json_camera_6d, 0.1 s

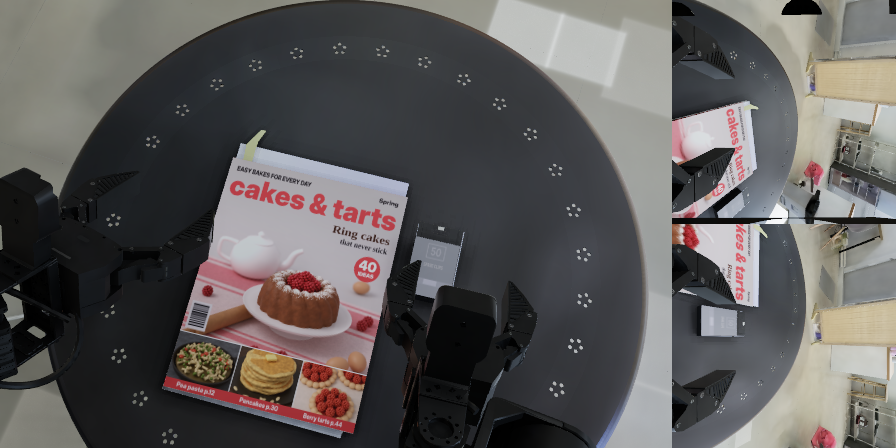R 130 56 869, 19 -54 82, 97 22 -8, 90. L -165 -27 882, 51 -46 73, 85 41 -33, 93. Camera 941, 0 -32 -95
{"right": {"position": [0.130, 0.056, 0.869], "rotation": [0.144, -0.814, -0.563, 0.972, 0.224, -0.076], "gripper": 0.090}, "left": {"position": [-0.165, -0.027, 0.882], "rotation": [0.146, -0.787, -0.600, 0.849, 0.411, -0.333], "gripper": 0.093}}

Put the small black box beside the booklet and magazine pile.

{"right": {"position": [0.131, 0.057, 0.869], "rotation": [0.146, -0.813, -0.563, 0.971, 0.226, -0.075], "gripper": 0.090}, "left": {"position": [-0.165, -0.028, 0.882], "rotation": [0.145, -0.786, -0.601, 0.849, 0.411, -0.333], "gripper": 0.092}}
